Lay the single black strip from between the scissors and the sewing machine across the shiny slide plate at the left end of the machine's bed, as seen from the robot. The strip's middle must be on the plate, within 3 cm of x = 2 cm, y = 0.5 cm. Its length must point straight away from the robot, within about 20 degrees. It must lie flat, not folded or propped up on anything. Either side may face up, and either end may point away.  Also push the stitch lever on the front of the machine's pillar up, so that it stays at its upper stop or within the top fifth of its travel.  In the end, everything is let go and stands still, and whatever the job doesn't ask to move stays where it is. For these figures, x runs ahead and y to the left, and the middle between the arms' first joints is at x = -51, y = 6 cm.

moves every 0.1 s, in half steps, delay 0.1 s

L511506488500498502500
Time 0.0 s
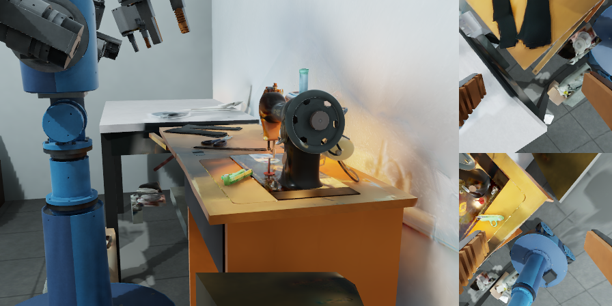C512 R477492433528595513451526417068 L419492672532595506456520413068

L522512477
L546528454497494503494
L566542432495490505494
L572548423495490505495
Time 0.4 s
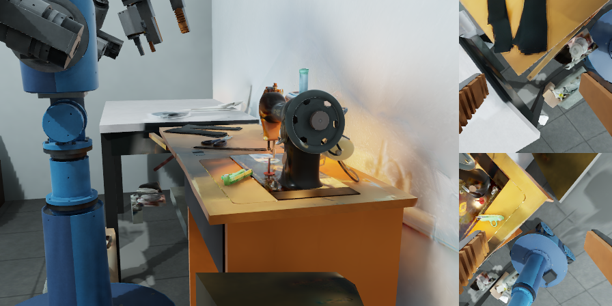C512 R477492433528595513451526417068 L430499661528596505462516409063

L577552418495490505500
L578552416496490501500
L576552417494488499500
L576552416495490495494
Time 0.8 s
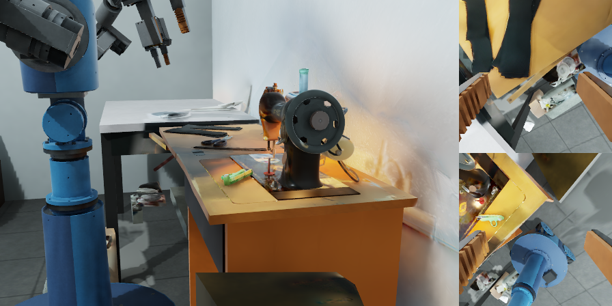C512 R477492433528595513451526417068 L447511642528596504471512405059

L578554416496492491494
L576556416497492489495
L574556415495494486500
L571558412494496482500
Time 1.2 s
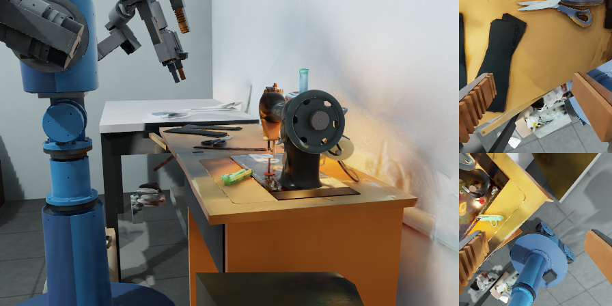C512 R477492433528595513451526417068 L462522626535594503478511403053

L567558411495496480500
L563558408493500480494
L562560406489502479494
L558558405487502478496
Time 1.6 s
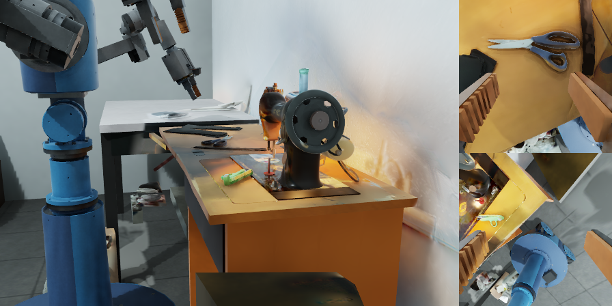C512 R477492433528595513451526417068 L477535607550587498482508402048

L554556404487502478500
L545546418490500483500
L537538433491500486500
L525524455494500490500
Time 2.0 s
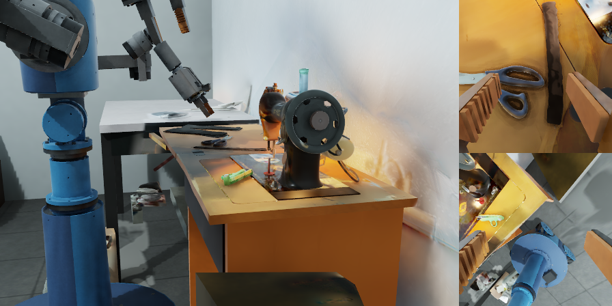C512 R477492433528595513451526417068 L487545589561578491483501401046

L515514473497500495500
L507506487
hold
hold
